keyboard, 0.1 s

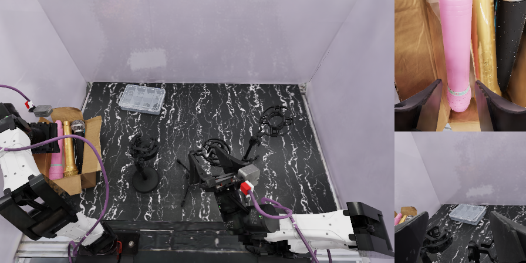R 28 525 259, -31 -39 87, 86 26 43, 77. L -512 721 370, -11 89 45, 99 8 9, 42. Camera 899, 1 85 53, 100 -1 0

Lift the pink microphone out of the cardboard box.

L> a1 f4 w1 k1
